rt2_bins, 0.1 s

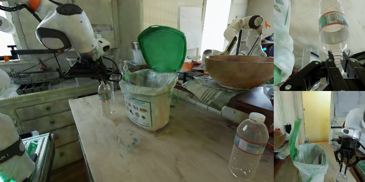R 386 153 194, 29 51 -81, -87 49 0, 19. Camera 290 -511 369, 36 87 -33, 92 -39 -3

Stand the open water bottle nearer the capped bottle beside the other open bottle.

0 128 128 129 128 128 128 200
